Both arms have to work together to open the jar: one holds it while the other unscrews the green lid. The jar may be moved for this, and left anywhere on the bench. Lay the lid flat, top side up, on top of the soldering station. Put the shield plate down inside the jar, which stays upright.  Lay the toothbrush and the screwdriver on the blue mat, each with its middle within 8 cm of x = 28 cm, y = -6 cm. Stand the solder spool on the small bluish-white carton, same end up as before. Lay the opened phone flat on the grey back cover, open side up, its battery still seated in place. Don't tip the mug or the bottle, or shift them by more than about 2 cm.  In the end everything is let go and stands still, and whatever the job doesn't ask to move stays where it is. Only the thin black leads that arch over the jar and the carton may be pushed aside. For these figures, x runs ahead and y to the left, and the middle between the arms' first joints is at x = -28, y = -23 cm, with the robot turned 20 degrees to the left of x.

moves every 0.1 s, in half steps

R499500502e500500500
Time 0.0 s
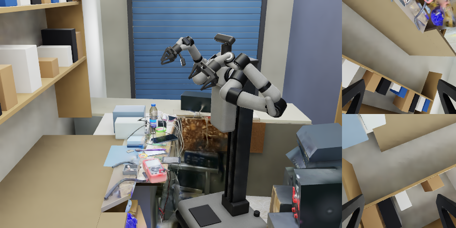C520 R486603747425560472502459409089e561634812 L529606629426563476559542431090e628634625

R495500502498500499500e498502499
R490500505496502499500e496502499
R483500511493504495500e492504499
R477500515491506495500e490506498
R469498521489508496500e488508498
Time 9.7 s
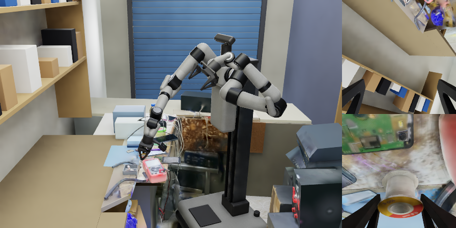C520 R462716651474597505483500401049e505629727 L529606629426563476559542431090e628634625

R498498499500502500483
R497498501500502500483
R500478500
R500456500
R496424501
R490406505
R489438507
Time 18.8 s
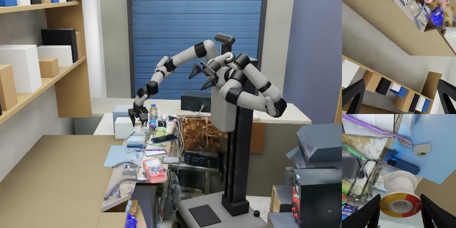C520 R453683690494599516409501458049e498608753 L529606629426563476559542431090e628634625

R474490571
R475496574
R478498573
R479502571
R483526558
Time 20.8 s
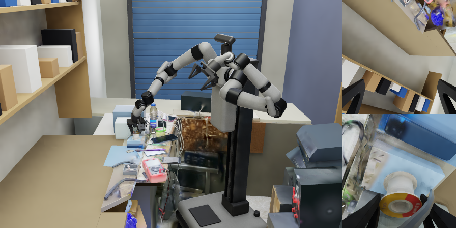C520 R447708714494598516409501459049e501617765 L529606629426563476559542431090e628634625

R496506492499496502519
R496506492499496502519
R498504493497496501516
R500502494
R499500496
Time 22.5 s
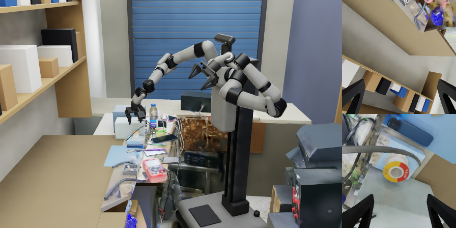C520 R448687711490598515412498453066e501605770 L529606629426563476559542431090e628634625

R546438497507480505492
R558472491509472505492
R568498488511468506490
R562500486509466510495
R557496484507466511491
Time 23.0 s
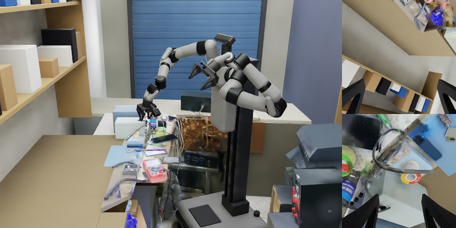C520 R463682707481597518427498432051e504597773 L529606629426563476559542431090e628634625

R557496484507466511494
R559498485507466509491
R562498482507464509495
R561498479507464511491
R563498478507464509495
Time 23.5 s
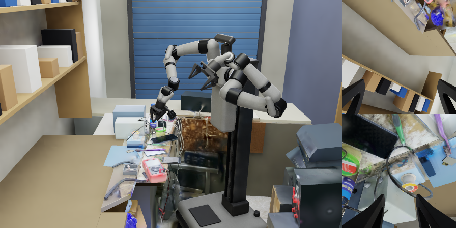C520 R479683704468593516451499413037e505593772 L529606629426563476559542431090e628634625

R564504476507464509491
R559508477507464511495
R538536484504474506495
R513558492501486504500e486542480
R498568499501494503500e486552484
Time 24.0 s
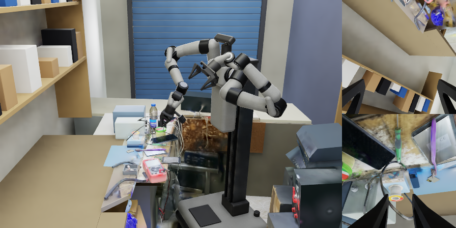C520 R488691700459591511473500404029e504595767 L529606629426563476559542431090e628634625

R504570508
R497558503
R493546502
R497538503
R497530501
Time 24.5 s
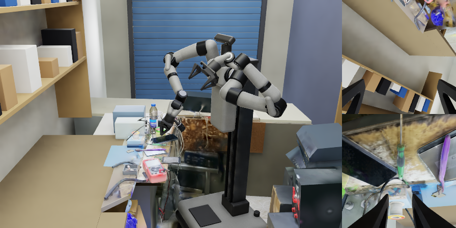C520 R487703700460591511474500404029e502604765 L529606629426563476559542431090e628634625

R497524503
R499516502
R501514503
R499514502
R501518503
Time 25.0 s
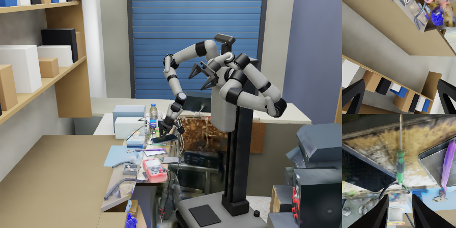C520 R486706700460591511474500404029e502607764 L529606629426563476559542431090e628634625

R501518503
R501516503
R499508502
R499504502
hold
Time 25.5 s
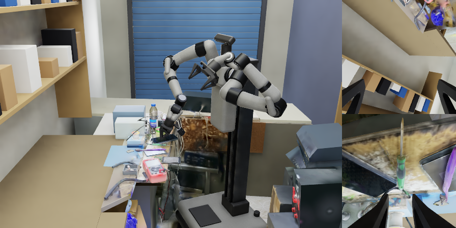C520 R487709700460591511474500403029e502609763 L529606629426563476559542431090e628634625

hold
R486528503
R475556506
R483546507
R499534497
R501532492
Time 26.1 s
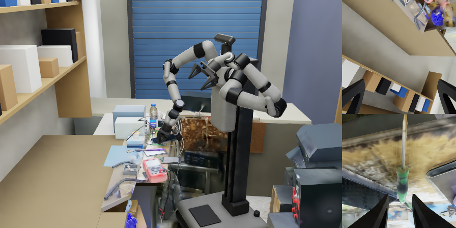C520 R483718701459591512473500404029e502614762 L529606629426563476559542431090e628634625

R501530496
R506522500
R504510499500500500471
R501504498499500502471
R501502503502500501485
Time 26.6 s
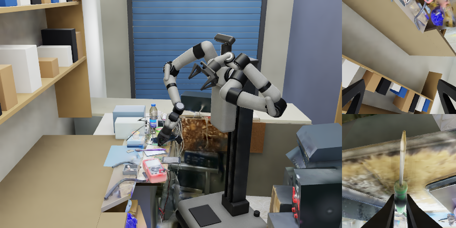C520 R483721701459591511473500404013e502617761 L529606629426563476559542431090e628634625

R501502503502500501487
R501502503502500501487
R501502503500500500487
R501484503
R501464503
R499434502
R493414508
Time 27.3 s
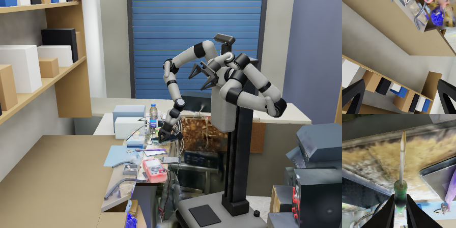C520 R484713700459591510475499403013e502612762 L529606629426563476559542431090e628634625

R490442509
R491478507
R497500508
R501502509
R501502509
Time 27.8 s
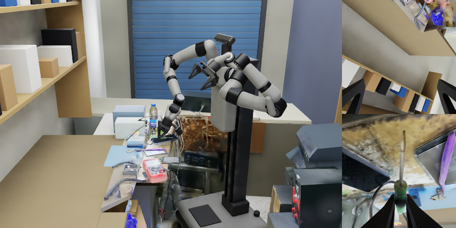C520 R483707699458590509474498403013e502607764 L529606629426563476559542431090e628634625

R501502509
R500500506
hold
hold
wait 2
R476500485
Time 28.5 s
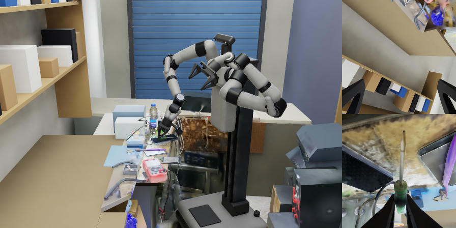C520 R483708701459591511474500403013e502607764 L529606629426563476559542431090e628634625

R450500469
R434496459
R444498454
R447502458
R447502458
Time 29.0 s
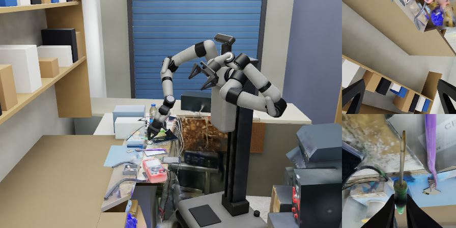C520 R467708693459590512473500404013e500609758 L529606629426563476559542431090e628634625

R444500454
R444500454
R446500455
R446500455
R447502453
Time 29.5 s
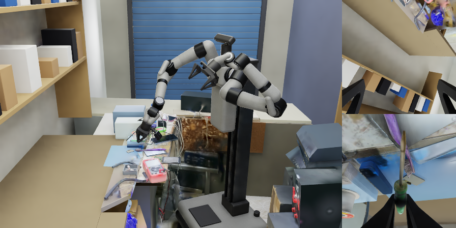C520 R452708684459590513473501404013e500613749 L529606629426563476559542431090e628634625

R447500453
R446500449
R443500447
R446502449
R459520455497496501490
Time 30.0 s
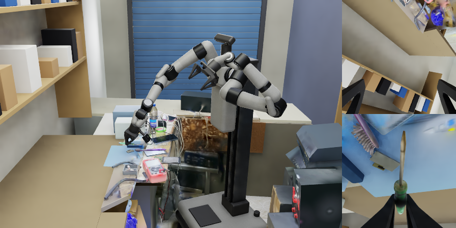C520 R436708676459590513472501404013e501617736 L529606629426563476559542431090e628634625

R474534461
R486540467
R489530471
R498524476
R505524481
